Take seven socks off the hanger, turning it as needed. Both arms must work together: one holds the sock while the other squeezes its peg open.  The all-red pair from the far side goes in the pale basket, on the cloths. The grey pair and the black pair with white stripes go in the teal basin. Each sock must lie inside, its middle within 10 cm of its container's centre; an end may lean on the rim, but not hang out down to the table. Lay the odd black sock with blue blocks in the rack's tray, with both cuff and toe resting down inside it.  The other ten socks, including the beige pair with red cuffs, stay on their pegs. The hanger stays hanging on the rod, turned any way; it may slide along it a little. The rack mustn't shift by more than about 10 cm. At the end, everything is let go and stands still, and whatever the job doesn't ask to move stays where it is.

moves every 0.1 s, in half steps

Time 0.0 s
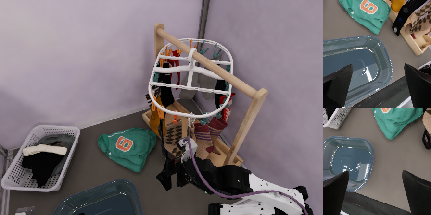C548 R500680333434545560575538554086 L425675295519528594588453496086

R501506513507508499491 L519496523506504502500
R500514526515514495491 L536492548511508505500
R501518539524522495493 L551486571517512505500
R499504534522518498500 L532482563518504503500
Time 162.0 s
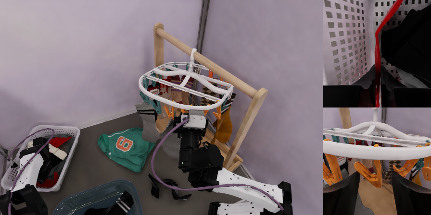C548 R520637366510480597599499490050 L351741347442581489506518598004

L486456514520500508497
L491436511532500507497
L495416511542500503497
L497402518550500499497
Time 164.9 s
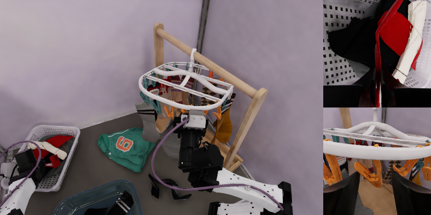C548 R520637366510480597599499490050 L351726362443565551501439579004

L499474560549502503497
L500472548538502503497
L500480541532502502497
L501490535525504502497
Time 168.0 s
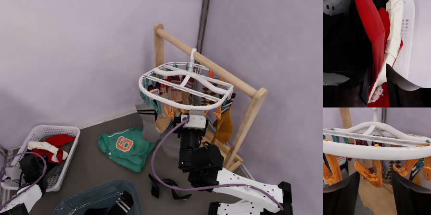C548 R520637366510480597599499490050 L353726369444548568501419558024

L551424439511512511500
L539400460520524519500
L527394481525534523500
L523400492528540527500
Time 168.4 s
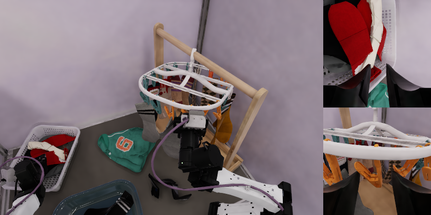C548 R520637366510480597599499490050 L358712364448538577512415551024

L518406492527544529500
L536412487528544531500
L558408485532546533500
L585420484532546533500
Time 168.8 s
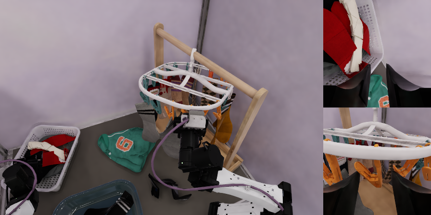C548 R520637366510480597599499490050 L361703363460524588529412537024

L596428482533544531500
L589442483530536528500
L598448483528536527500
L605450483528534527500
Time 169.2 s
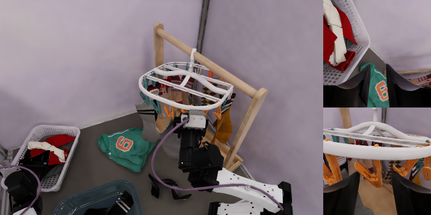C548 R520637366510480597599499490050 L373697361473512596542412522024

L602450480528532527500
L602450478528532527500
L601448475530532528500
L595454475529530525500
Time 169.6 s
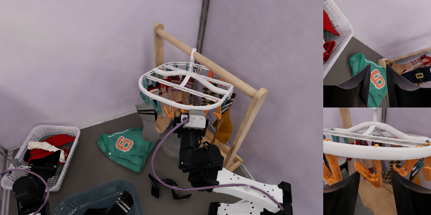C548 R520637366510480597599499490050 L386693359487501599552415507024

L600456474529530525500
L600456473529530525500
L596458473527530524500
L597456469529530525500
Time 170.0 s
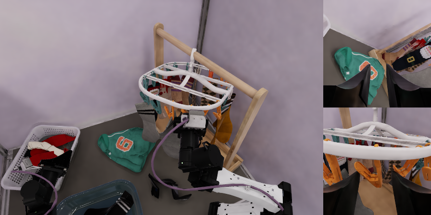C548 R520637366510480597599499490050 L400689358502491600558419491024

L598456467529530525500
L596464468528528522500
L598464467528530522500
L597464465529530523500
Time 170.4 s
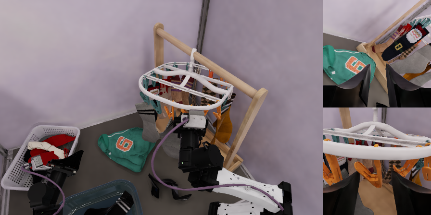C548 R520637366510480597599499490050 L413684356518482597562426475024

L591468464528528522500
L593468463528528522500
L595468464527528524500
L591470464528526522500
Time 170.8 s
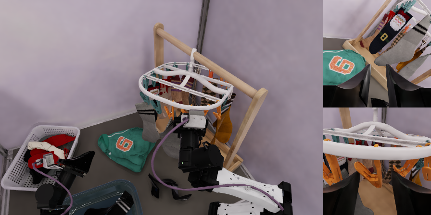C548 R520637366510480597599499490050 L427681353534475591564435459024

L593470465528526522500
L593466465528528522500
L587468469526526522500
L588466472528528521500
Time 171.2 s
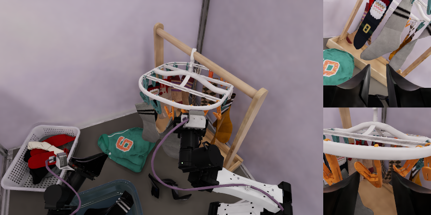C548 R520637366510480597599499490050 L441678350548471583562444445024

L590460477530528521500
L584466481528526521500
L587472489528528521500
L589476494528528522500
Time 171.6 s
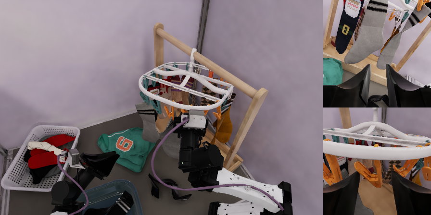C548 R520637366510480597599499490050 L454673348562467571557456431024

L579480498525526519500
L581480504526528520508
L575484507525526519508
L573486511523526518506
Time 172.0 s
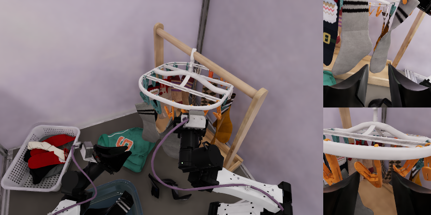C548 R520637366510480597599499490050 L466670351573466559550469419031

L553494503518518514500
L543496501514516512505
L538500503512514512505
L540500508511514511500
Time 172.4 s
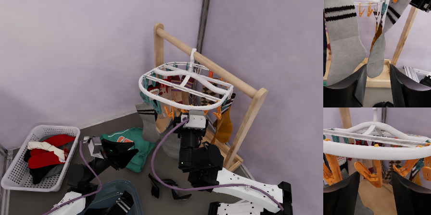C548 R520637366510480597599499490050 L472668352579465550545478414035

L539506505507514509500
L533510503504512510500
L529510503503510508500
L527508503503508508500
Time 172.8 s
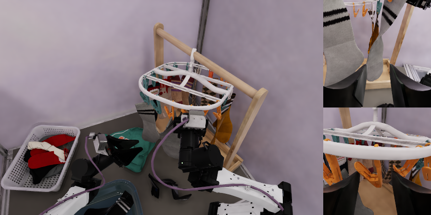C548 R520637366510480597599499490050 L475667354583466545541482411036

L527508503503508508500
L527510503501508507500
L521512502500508506500
L514512502498506504500
